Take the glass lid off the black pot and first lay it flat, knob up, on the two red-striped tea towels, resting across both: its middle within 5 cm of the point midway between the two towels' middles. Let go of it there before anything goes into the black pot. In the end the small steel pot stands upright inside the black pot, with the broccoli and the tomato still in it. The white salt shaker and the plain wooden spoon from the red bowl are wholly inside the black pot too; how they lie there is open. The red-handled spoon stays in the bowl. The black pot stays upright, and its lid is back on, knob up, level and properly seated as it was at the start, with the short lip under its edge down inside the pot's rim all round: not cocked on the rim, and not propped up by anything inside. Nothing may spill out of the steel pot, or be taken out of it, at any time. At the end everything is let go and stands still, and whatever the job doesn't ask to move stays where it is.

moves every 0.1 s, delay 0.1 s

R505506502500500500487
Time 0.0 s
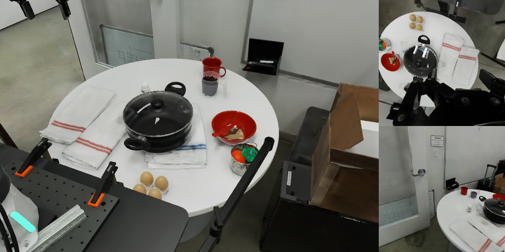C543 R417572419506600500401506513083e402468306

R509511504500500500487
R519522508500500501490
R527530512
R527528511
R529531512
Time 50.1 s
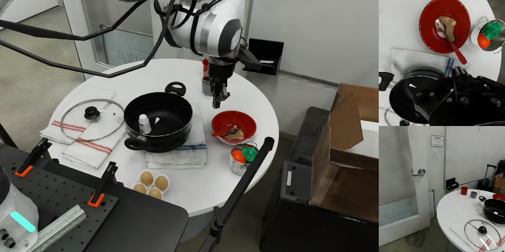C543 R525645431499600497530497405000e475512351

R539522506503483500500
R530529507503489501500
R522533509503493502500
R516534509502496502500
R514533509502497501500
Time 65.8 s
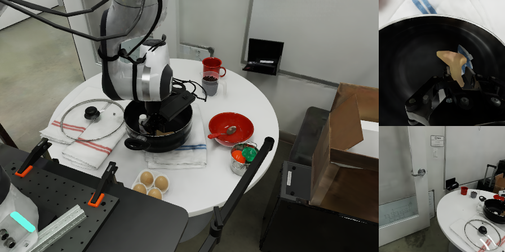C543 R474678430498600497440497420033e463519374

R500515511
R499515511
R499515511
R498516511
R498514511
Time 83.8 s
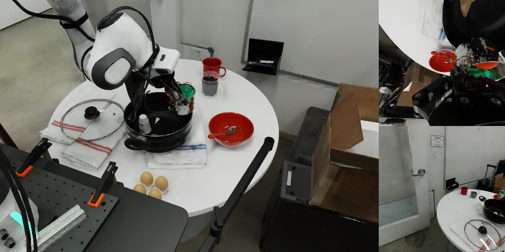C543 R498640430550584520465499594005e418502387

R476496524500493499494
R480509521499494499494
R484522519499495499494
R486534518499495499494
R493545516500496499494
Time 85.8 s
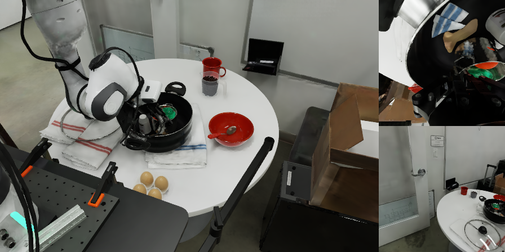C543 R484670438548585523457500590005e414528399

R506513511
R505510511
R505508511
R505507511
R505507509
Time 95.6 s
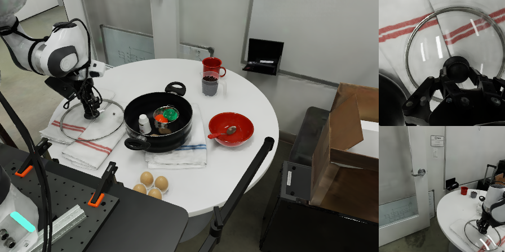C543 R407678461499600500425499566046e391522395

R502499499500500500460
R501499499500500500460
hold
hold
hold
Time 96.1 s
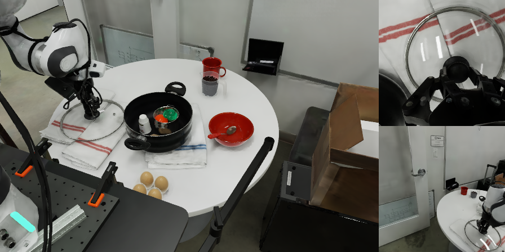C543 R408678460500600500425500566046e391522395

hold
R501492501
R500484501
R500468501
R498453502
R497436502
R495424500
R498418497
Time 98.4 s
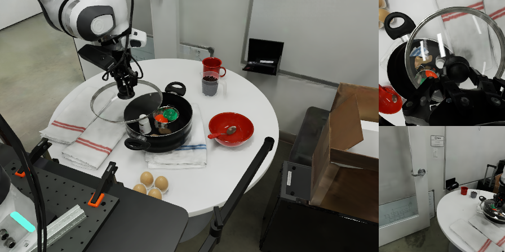C543 R449644447499600498425501567046e408495382

R543496499
R531496503
R527496506
R523497509
R522497510
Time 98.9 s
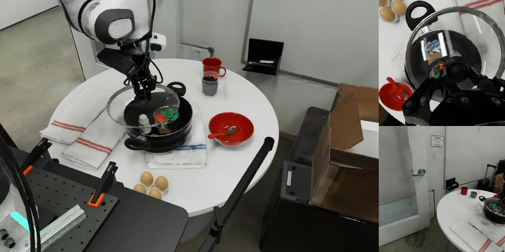C543 R463644442499600498425501567046e415495381

R521497511
R520498512
R515498513
R513499514
R511499514
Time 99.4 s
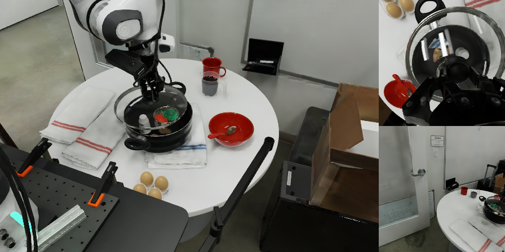C543 R469644440499600499425500567046e418495381

R512500514
R513500514
R514501513
R512501514
R509501514
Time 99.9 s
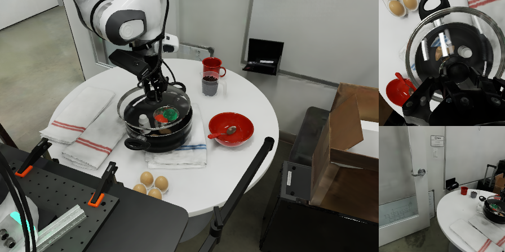C543 R472643440500600499425500566046e419495381

R506502515
R504502516
R504502516
R504502516
R505502513
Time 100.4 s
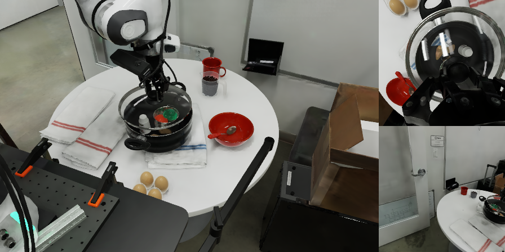C543 R472643441500600500425500566046e420495381

R504501509
R503501504
hold
hold
R498499498
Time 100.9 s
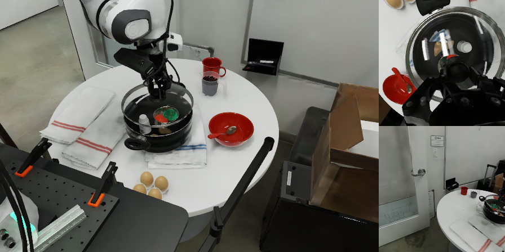C543 R474644444499600500425499566046e421497382

R498499498
R498498499
R499498498
R499498498
R499498498
R499498498
R499498498
R499501498498501501490
R499505498496501503490
R500508498494501505490
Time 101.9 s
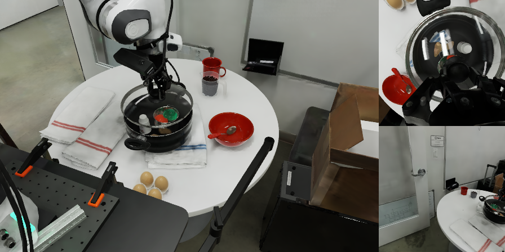C543 R473644443498600499424499565046e421497382

R503511501493501506490
R506514503495501504490
R508517505496501502490
R507518506
R505517507
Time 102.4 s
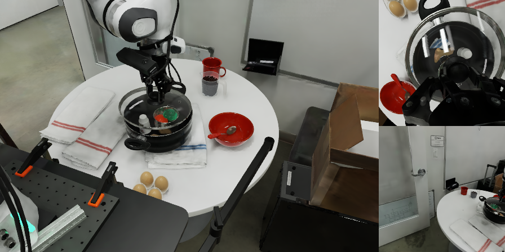C543 R473646442492599493425499566046e423499384

R505514509
R506511510
R505510509501501499490
R504510507502501498490
R502511505503501497490
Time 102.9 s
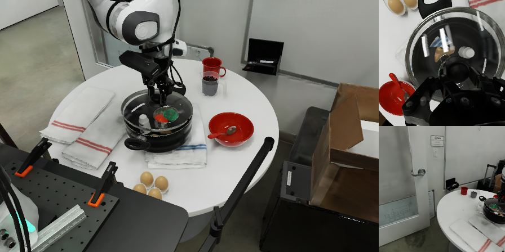C543 R474649443493599492424500565046e424502385

R502512505504501496490
R501513503505501496490
R500514501505501496490
R499513500506501496490
R499512499506501496490
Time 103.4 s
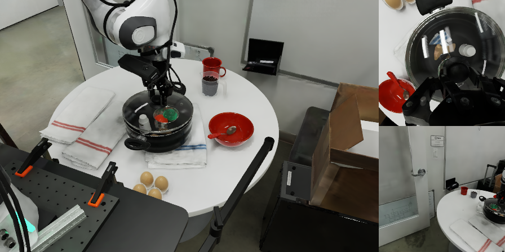C543 R474651444497600495424500565046e424502386

R500510499505501497490
R501507499503501498490
R502505500
R502504501
R502504501
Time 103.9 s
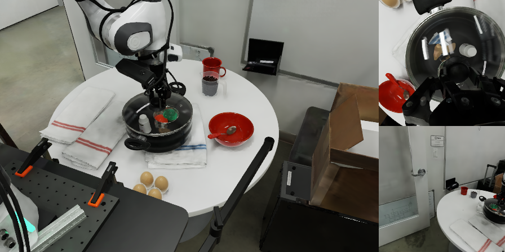C543 R473653443499600498424500565046e423503386

R502504501
R502505501
R501504500
R500503500
hold
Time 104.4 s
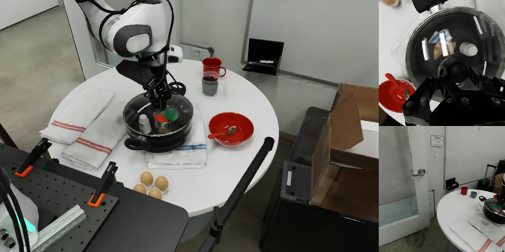C543 R474654443499600500425500566046e423503387

hold
hold
hold
R500499501500500500525
R500499501500500500525
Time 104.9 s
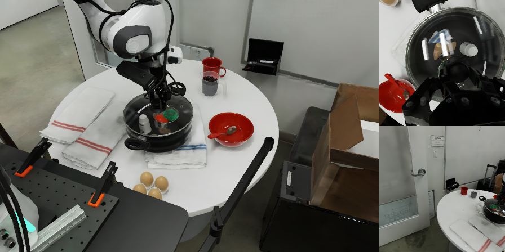C543 R474654443500600500425500566046e423504387

R500499501500500500525
R499500500500500501519
R499501499500500501510
R499502498
R499502498
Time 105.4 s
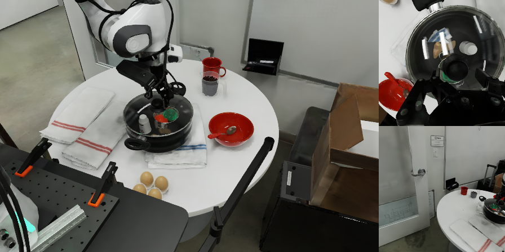C543 R474653444500600501425500566071e423503387

R499502498
R499502498
R499502498
R498502498
R499501499
R499501499
R499494499
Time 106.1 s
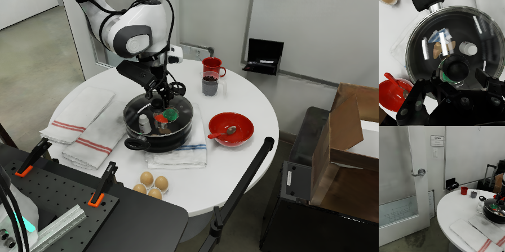C543 R474654444499600501425499566071e424503386

R499487499
R500471499
R500456499
R500445497
R498439495
R497447493
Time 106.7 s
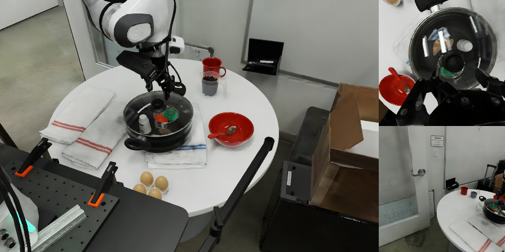C543 R475644445498600502424498565071e423498383

R496457492
R497473492
R498486492497501498500
R499494492497501498500
R500497493497501497500
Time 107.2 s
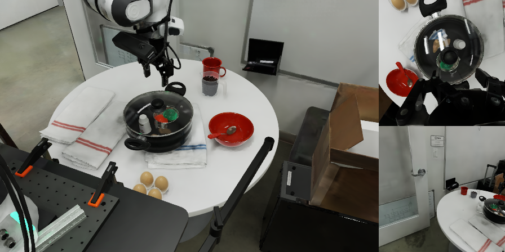C543 R474632445497600502424496565071e420490376

R501497494498501497500
R502496496498501497500
R501496497
R500496499
R500497499
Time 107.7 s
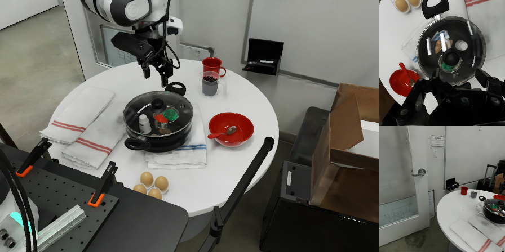C543 R474632444499600500424499565071e419490376

hold
hold
hold
hold
hold
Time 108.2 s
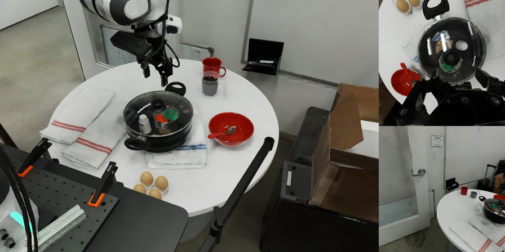C543 R474631443500600500425500566071e419489376

hold
hold
hold
hold
hold
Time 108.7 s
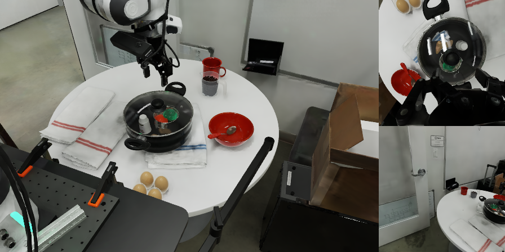C543 R474631443500600500425500566071e419489376

hold
hold
hold
hold
hold
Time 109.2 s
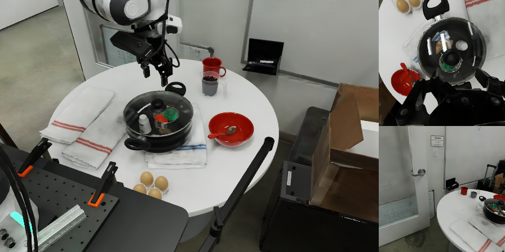C543 R474631443500600500425500566071e419489376

done
